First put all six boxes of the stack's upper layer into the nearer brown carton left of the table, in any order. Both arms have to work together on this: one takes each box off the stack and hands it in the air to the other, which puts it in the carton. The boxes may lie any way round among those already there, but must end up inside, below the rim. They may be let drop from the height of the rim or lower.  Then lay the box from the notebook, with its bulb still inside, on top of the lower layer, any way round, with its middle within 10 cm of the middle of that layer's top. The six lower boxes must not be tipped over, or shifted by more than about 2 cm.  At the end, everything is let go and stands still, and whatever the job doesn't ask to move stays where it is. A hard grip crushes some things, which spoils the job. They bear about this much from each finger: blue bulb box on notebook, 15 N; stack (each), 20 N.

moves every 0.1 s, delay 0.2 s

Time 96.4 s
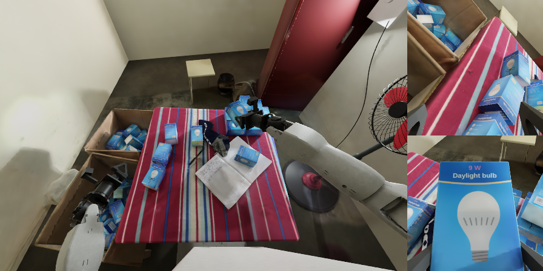C557 R550656380456554572587507548066e637620253 L408672317503548588571438532089e438641165 E500557

R474497486502494502500 L522490505504504495500
R476496488503494502500 L520491505504503496500
R473497486503492502500 L527489506505505495500e511503502
R467497482504491503500 L534487507506506493500
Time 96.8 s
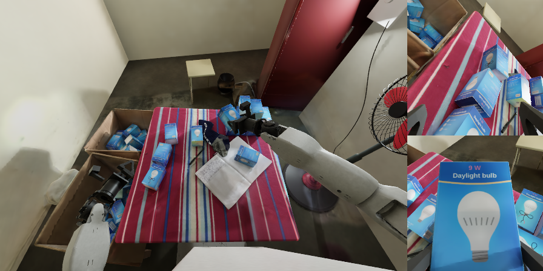C557 R539656374448550569582507557066e635622252 L418668319511542590568431524089e440641165 E500557

R476498487502494502500e493506498 L522491505504503495500
R475496487502494502500 L521490506504503496500
R471497485503493502500 L527487508505505495500
R466497481504491503500 L532484509507506493500
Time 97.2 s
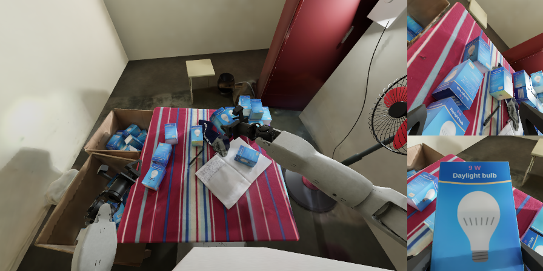C557 R529656369440547565576506565066e633624252 L428666320520536591564425516089e443642165 E500557

R475498487502494503500 L522489506505504495500
R476496488502494502500 L520490506504503496500
R472496486504492502500 L526488507505505495500
R466495482504491503500 L532484509507506493500
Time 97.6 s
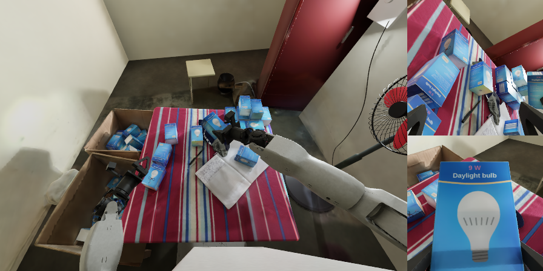C557 R518657362433544560569506572066e631626252 L438662322528529591560420507089e445643166 E500557

R475495488502494502500 L522489506504504495500
R475495487502494502500e489507500 L519489506504503496500
R472495486504492502500e487508500 L526487507505504495500
R467496483504491503500 L532485509506505493500
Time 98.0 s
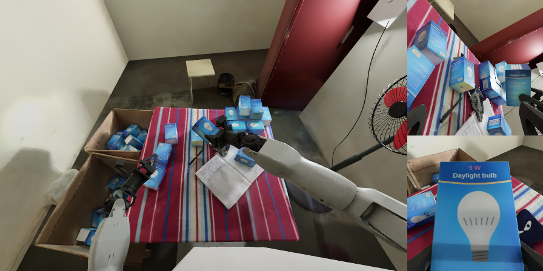C557 R508657356426540554561505579066e627628253 L448658324536521591554416498089e446644168 E500557

R475498487502494503500 L522489507505504495500
R479499488501495502500 L515490506504503496500
R482498491502495502500 L514492505503502497500e508503506
R482497491503495501500 L515491505503502497500e509503506
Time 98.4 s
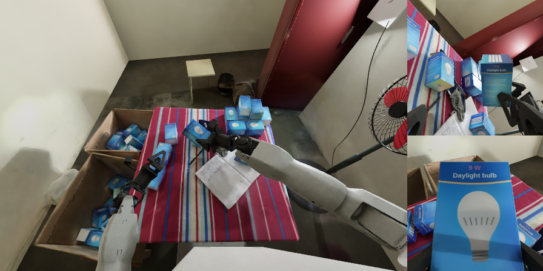C557 R497656350420536548553504585066e623630254 L458654326543512590547413489089e449645170 E500557

R483496493502496501500 L516492504503503497500
R485495494502497502500 L512494503503502497500
R488496495502497502500 L508495503502501498500
R491497496 L507496503
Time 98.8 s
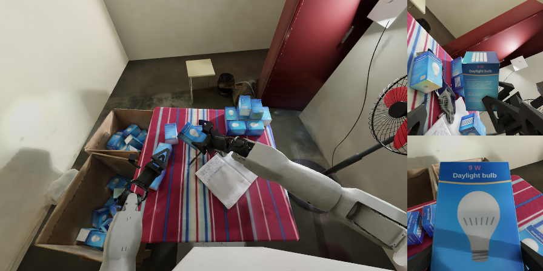C557 R492656348417534545549502587066e621631254 L463651328546506588543411484089e450646171 E500557

R493498497501498500500 L507496503501501499500
R492497497 L507496502502502499500
R492497497501498501500 L507496502
R492498497 L506496502501501499500
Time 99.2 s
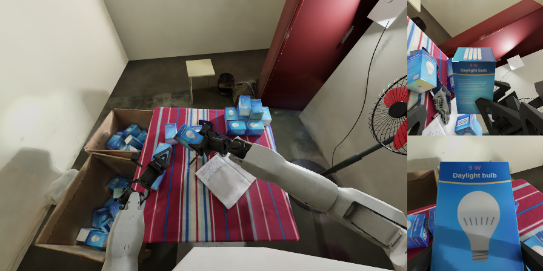C557 R489656346416533543546501589066e620631255 L466650328548504588541411482089e451647172 E500557

R495498498 L504496502
R497498500 L502497501
R499498500 L501498501
R499498500 L501498501
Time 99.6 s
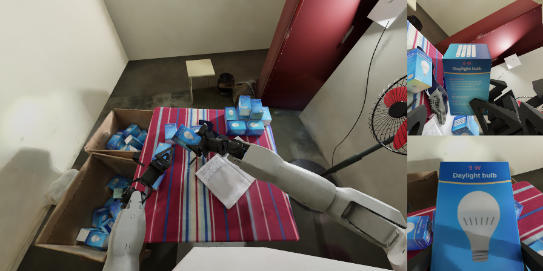C557 R487656345415532542545501589066e619632255 L467650329548504587540410481089e451647173 E500557

R499498500 L501498501
R499498501 L501498501
R499498500
R499498500
R499498500
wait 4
L503501508
L505504515500501499500
L509504526
L510503531501501500500
L510501526
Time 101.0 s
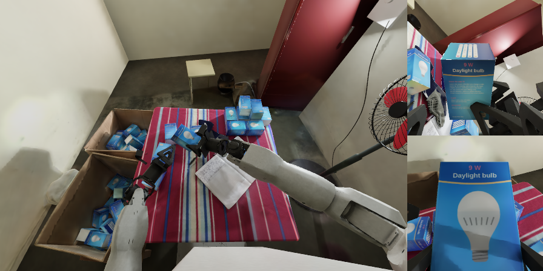C557 R487656345415532542545501589066e619632255 L469652334549503587539410481089e452649178 E500557

L508499521
L507499517
L507499515
L506501512
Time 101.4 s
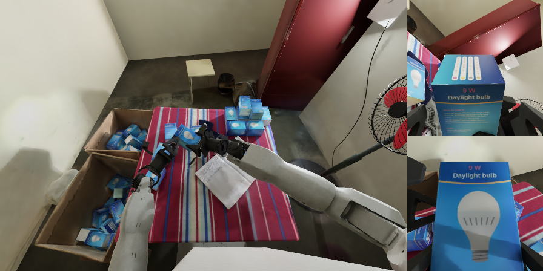C557 R487656345415532542545501589066e619632255 L474652343550501586539410479089e453652187 E500557

L504499511
L502498507
L502499505
L502500506
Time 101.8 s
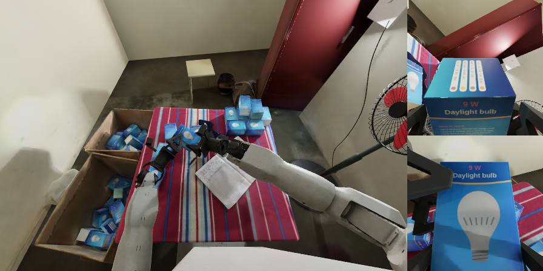C557 R487656345415532542545501589066e619632255 L476652347550502586539410479089e454652191 E500557

L503501507
L503500507
L502499506
L501499503500500500495
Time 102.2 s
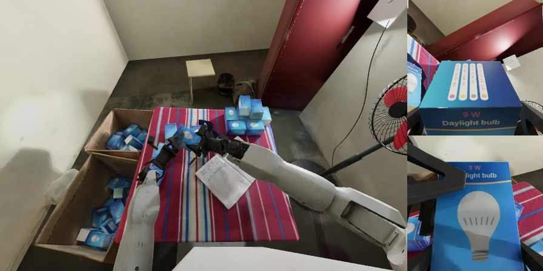C557 R487656345415532542545501589066e619632255 L477652349550502586539410479089e455653192 E500557

L500499501500500500495
L499500500500500501495
L499500500499500501495
L499500500499500500495
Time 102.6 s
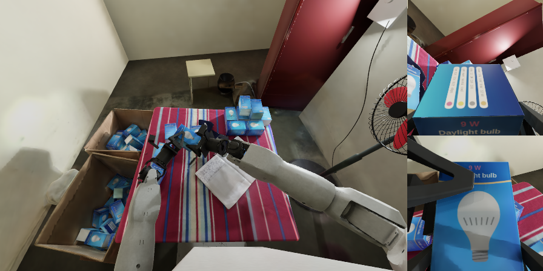C557 R487656345415532542545501589066e619632255 L477652349550502586539410479084e455653194 E500557

L499499500500500500495
L499499500500500500495
L500499500500500500495
L500499500500500500495
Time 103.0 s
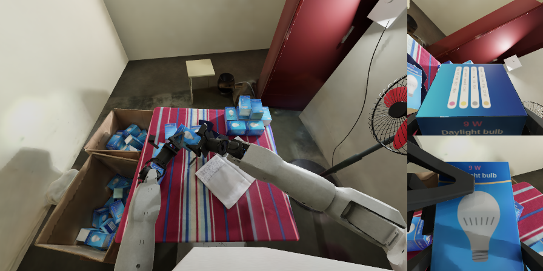C557 R487656345415532542545501589066e619632255 L477653350550502587539410480075e455653194 E500557

L500499500500500500495
L500499500500500500495
L500499500500500500495
hold
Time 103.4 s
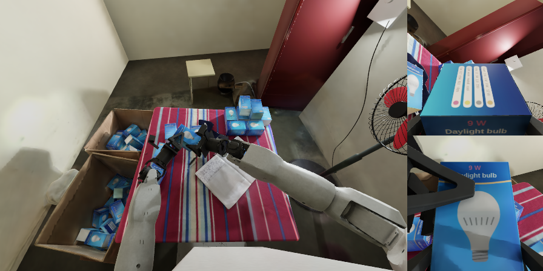C557 R487656345415532542545501589066e619632255 L477653350550503587539410481068e455653194 E500557

hold
hold
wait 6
R500499500500499500524 L500498500500500500495
R500499500500499500524 L500499500500500500508
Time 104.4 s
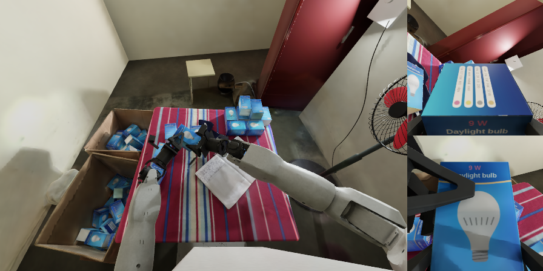C557 R487656345415532542545501589066e619632255 L477653350550503587539410481067e455653194 E500557

R501499501500500500515
hold
hold
hold
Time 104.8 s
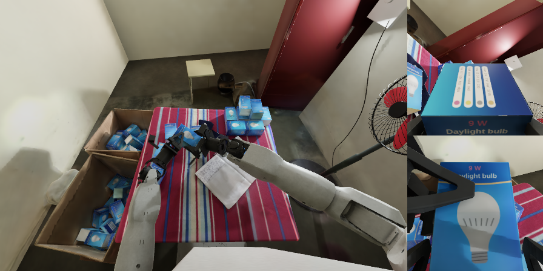C557 R487655345415532542544501590088e619631255 L477653350550503587539410480067e455653194 E500557

hold
R503499498 L495499502
R506497497 L491499504
R513495494 L482499508
R519493491 L473499512
R526493492 L465501508498498503500
R529495494499502499500 L461501503497496505500
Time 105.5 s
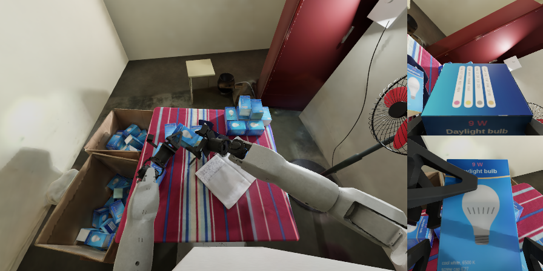C557 R490654343415532542544500590088e623630254 L472653352550503587538410481067e453653196 E500557

R522496496 L472501499497497504500
R520498500498504499500 L474503495496496504500
R521500504497506499500 L470505491494495506500
R522499505498506498500 L466506487493494507500
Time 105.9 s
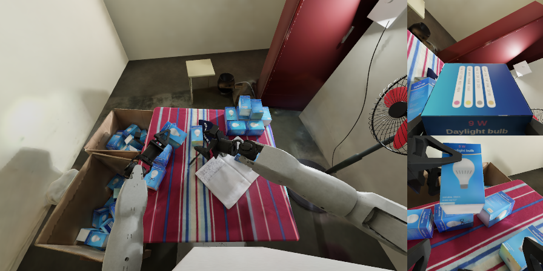C557 R499652342417533544547501588088e630627250 L459654354545509589545412486067e449653197 E500557

R515501502498503498500 L477505490496496505500
R516501506498505498500e504500492 L479505491496496505500
R520501510497507498500e503501490 L475506489494495506500
R522503511496508499500 L466506487493493507500
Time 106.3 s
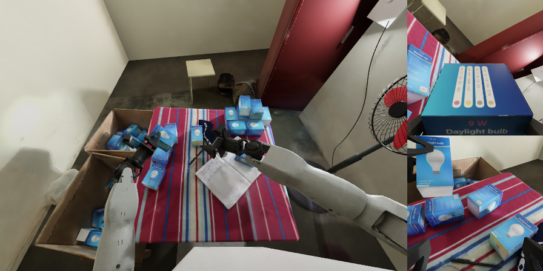C557 R507652345421536549554502584088e633626247 L448656351537519591552415496067e446652194 E500557

R513503505497505499500 L476505491496495505500
R515504506497506498500 L478505491495496505500
R520502510497507498500 L473506489494495506500
R524502513497508498500 L465506487493494508500
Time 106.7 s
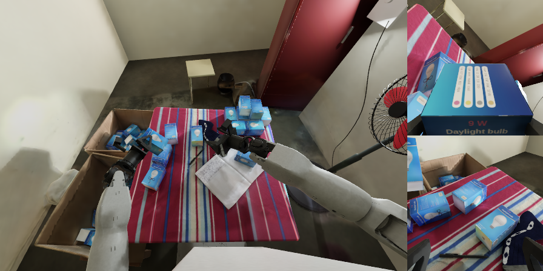C557 R513653349426539555561505579088e634627245 L438659347528528592559419507067e444651191 E500557

R518502509498506498500 L475505491495496506500
R516502508497506498500 L477504491496496505500
R519503509496507498500 L473505489495495506500e486494492
R523504511496508498500 L465507487493493508500e484493491
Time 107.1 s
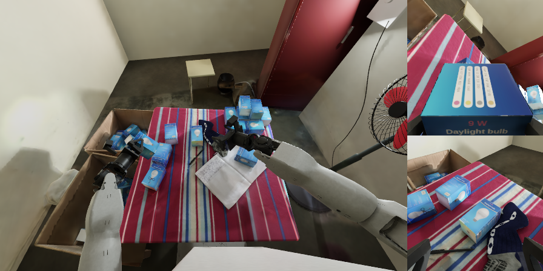C557 R521653354433542561569505572088e635626244 L427661344519537591564425516067e441650189 E500557

R516501508498505499500 L474505490495495506500
R516502508498506498500 L475502492496495505500
R520503511497508498500 L472504490494495506500
R523504512496508498500 L466506488493493508500
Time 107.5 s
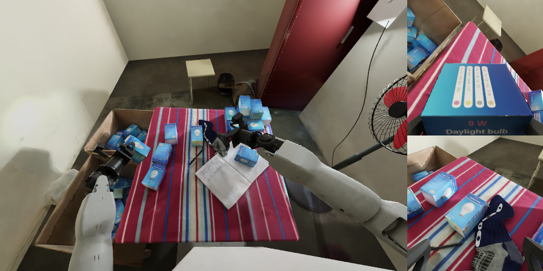C557 R528653358440546565575506565088e636626243 L415663340509545589569433527067e438649187 E500557

R515502508497505499500 L476503491496496506500
R517502508497506498500e497503496 L477504491496496505500e486494494
R520503510497507498500e496504495 L470506489494494506500e484493495
R523505512496509498500 L462507486492493508500
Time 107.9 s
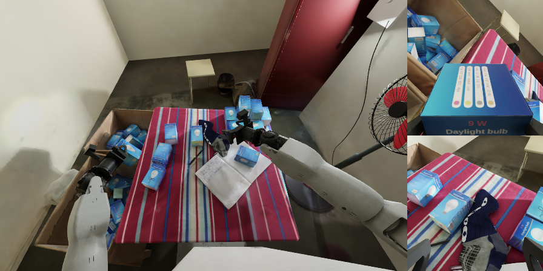C557 R536654362447550569581507558088e636626243 L405665337499551586572441537067e435648186 E500557

R513504507497505499500 L475504491495496506500
R512503506497505499500 L477504492496496505500
R517502510497507499500 L471506489494494506500
R523502514497509498500 L465508487493493508500
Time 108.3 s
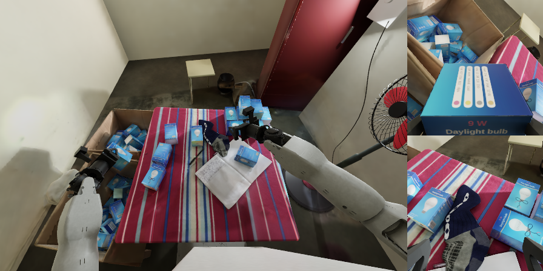C557 R543655366455554571587507549088e635627242 L394667334488557581573450546067e431647185 E500557

R514501508498505498500 L474504491495495506500
R514502507497505498500 L476505491495496505500
R519502511496508499500 L471508489494495506500e486494499
R522502514496509498500 L465509488493493507500e484493500
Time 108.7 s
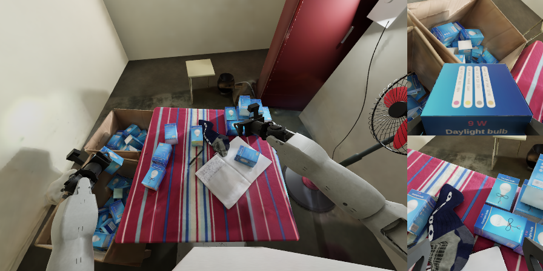C557 R551656370463557573591506540088e634627242 L383670330477561575573460555067e428646186 E500557

R525502516497509498500 L468518489492494506500
R526503516496510498500 L476526492493495503500
R521503513496508498500 L483525494494496501500
R518500512497507499500 L492528496495497499500
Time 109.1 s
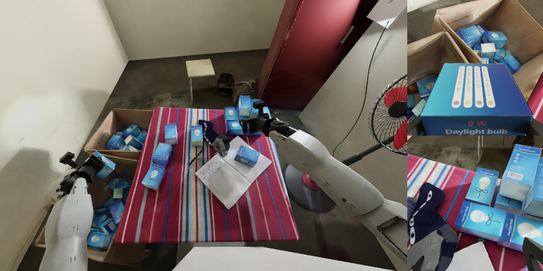C557 R562658376476562574596505527088e632628243 L371678325466567566571472565067e424645186 E500557

R519500513497508499500 L497530501496498498500
R522501514497509498500e499495511 L498535501495498497500
R512501509498505499500e504492510 L498523500496499498500
R514498511498505499500 L497521500497499498500
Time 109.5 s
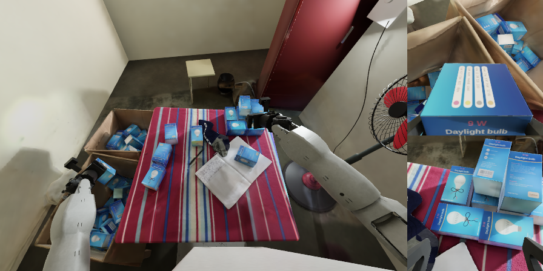C557 R570659381486566574599504514088e631629246 L369691324466573560568475569067e424645189 E500557

R521499513498507498500 L498528500496498498500
R525501515497508497500 L497537500495498497500
R512500509498505499500 L499524500497499498500
R507503509498504500500e501492511 L497521500497498499500
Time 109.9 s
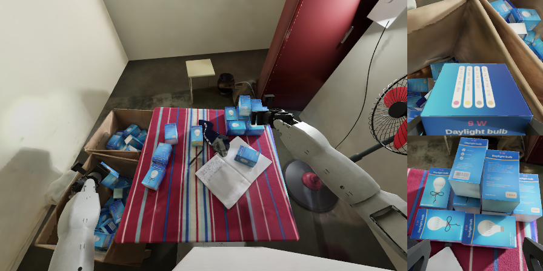C557 R578660385495569572600501506088e631627249 L368703323467577555566477572067e425646193 E500557

R508509511498504500500e502491512 L497528501496498498500
R514508515499504499500 L496534501495498497500
R515501513500504499500 L499523501497499498500
R506503509 L498518500498499499500
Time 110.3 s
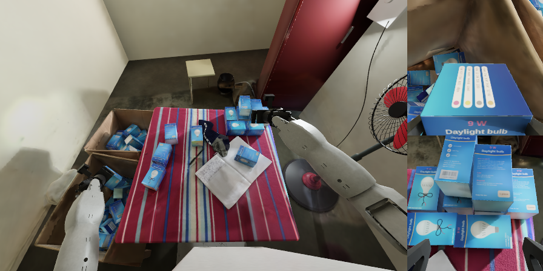C557 R581664389498571570600502501088e630626253 L367715323469581549563479575067e425647197 E500557

R500506507500501500500 L498518501498499499500
R499507507 L498520501497499498500
R499508505e501494507 L499516501497499499500
R500505504e503493507 L498511501
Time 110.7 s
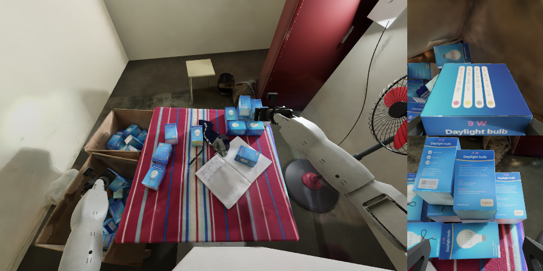C557 R585666392501571570600501498088e629625255 L367723322470584546562480576067e425648201 E500557

R503500504500501499500 L498507501499499500500
R506498505 L498506501
R502500504 L498506501499499499500
R500503503 L499507501
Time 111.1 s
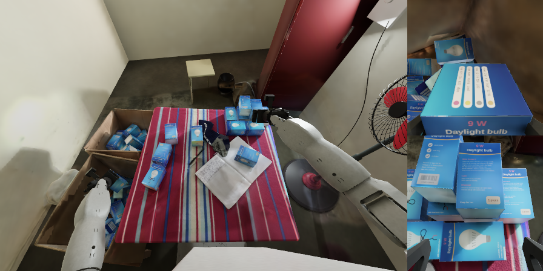C557 R584668393502571570600500497088e629625256 L367727322470585544561481577067e426648204 E500557

R499503503e502495504 L500506501
R498502503e502495504 L500506501499500499500
R500499502 L499503500
R503497502
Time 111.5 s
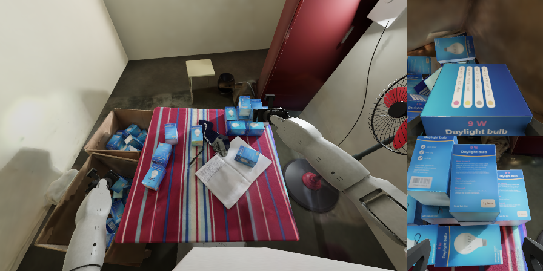C557 R583671393502571570600500498088e629624257 L367730322471586543560481578067e426648205 E500557

R502497501 L499498501
R502498501 L499498501
R501498501 L499498501
L499498501
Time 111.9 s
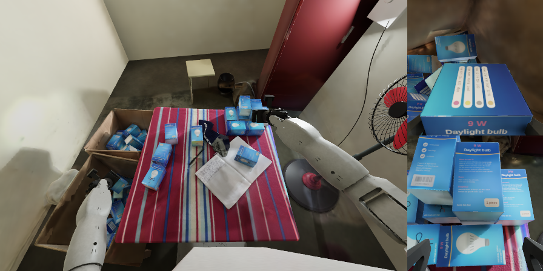C557 R584670394502571570600500497088e629624258 L367731322471586542560481578067e426648206 E500557

hold
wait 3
R500506502 L500499500500500500524
R501514505 L500500499500500500524
R502525508 L500499500500500500514
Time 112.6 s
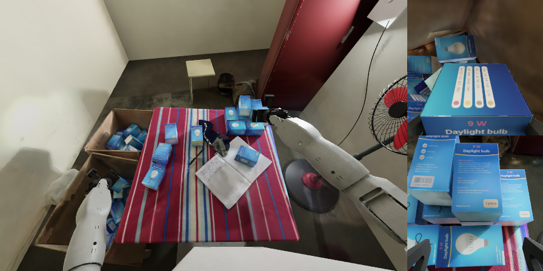C557 R584670394502571570600500497088e628624258 L367731323471586543560481578076e426648206 E500557

R497531508499499501500
R495523505
R496514510
R497508515
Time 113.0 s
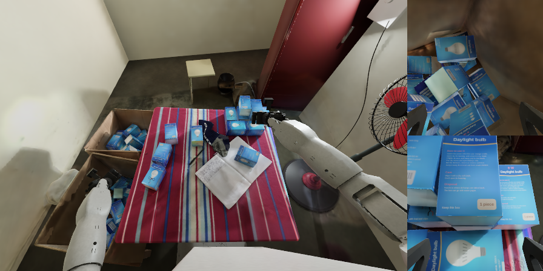C557 R586681397501572570600501497088e626624260 L367731323471586543560481578089e426648206 E500557

R499503514
R496499512
R497499511
R497500510
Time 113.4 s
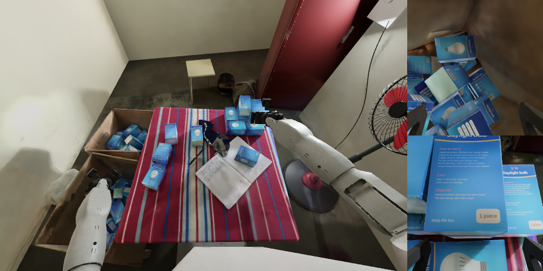C557 R586682402501571570600501497088e622625263 L367731323471586543560481578089e426648206 E500557

R497499509
R497499507
R497500507
R497500507
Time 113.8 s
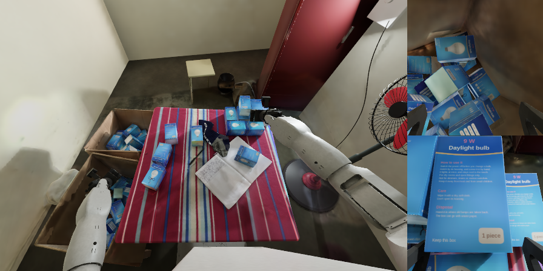C557 R586682406501571570600501497088e620624266 L367731323471586543560481578089e426648206 E500557

R497500507
R496499504500500500495
R497499501500500500495
R497500500500500500495
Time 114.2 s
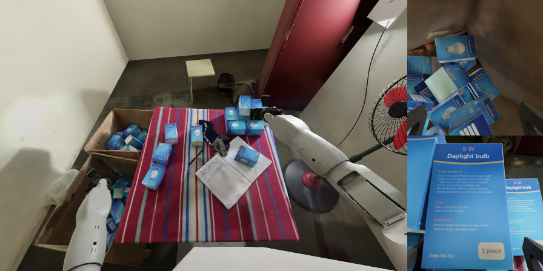C557 R586682408501571570600501497087e619623268 L367731323471586543560481578089e426648206 E500557

R497500500500500500495
R497500499500499500495
R498501499500499500495
R499500499500500500495e497503498
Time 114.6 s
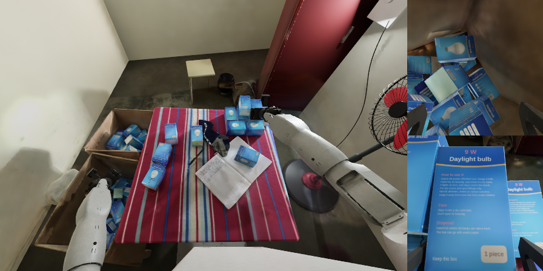C557 R586682408501571570600501497078e618623268 L367731323471586543560481578089e426648206 E500557

R499500500500500500495e496502499
R498501499500500500495
R498501499499500500495
R500499500500500500495
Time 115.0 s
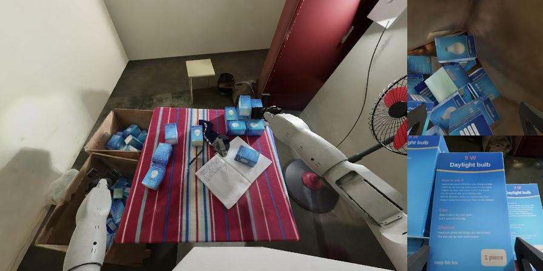C557 R586682408502571571600501497071e618624268 L367731323471586543560481578089e426648206 E500557

R500499500500500500495
hold
hold
hold
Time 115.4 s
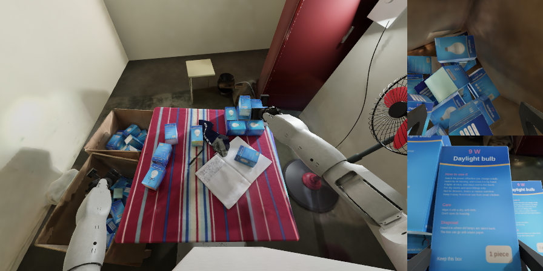C557 R585683408501571570600501497066e618624268 L367731323471586543560481578089e426648206 E500557

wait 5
R500495500500500500495 L501492500501501501500
R500491500500500500495 L501484500503501502500
R501478500500500500495 L502467501506502504500
R500466501500499500508 L504457498508503506500
R502453501 L503449495509504507500
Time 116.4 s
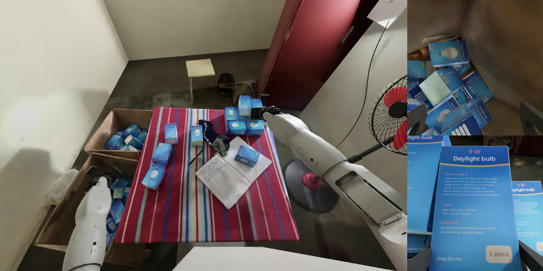C557 R584680407501572570600501497065e619624268 L368723327471583548562478575089e425648203 E500557

R503443502 L505446496509504508500
R492448496503496501500 L506446498510504507500
R481459489504493502500 L509446499511505506500
R474480481504491502500 L515459498509505502500e507497478
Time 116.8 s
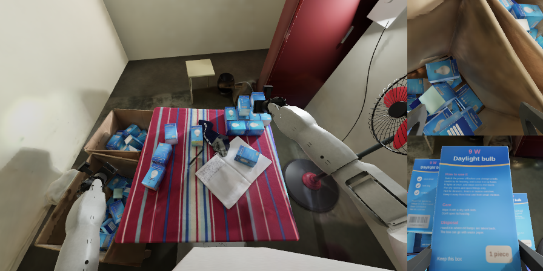C557 R584661408500571571600501499065e623621267 L370701326466572561568475569089e425646192 E500557

R471496476503490502500 L520472497507505499500e510498483
R469504475503490502500 L523478499506505497500
R483502484502494501500 L518490498503504498500
R484499486502494501500 L521493498504504496500
